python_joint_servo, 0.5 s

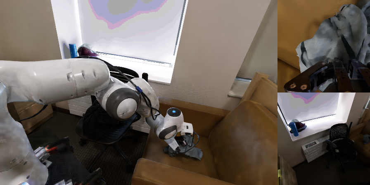R joints -18 89 -3 -57 8 171 -6, 736 -281 -209, 38 -16 -91, 35 94 -1, 12. Camera 20 -416 523, 71 52 -48, 62 -78 8
arm.servo_j([-0.321, 1.554, -0.045, -1.002, 0.131, 2.983, -0.104])
arm.gripper.move(0.012)

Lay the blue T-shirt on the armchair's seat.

arm.servo_j([-0.354, 1.646, -0.012, -0.939, 0.126, 3.018, -0.129])
arm.gripper.move(0.001)
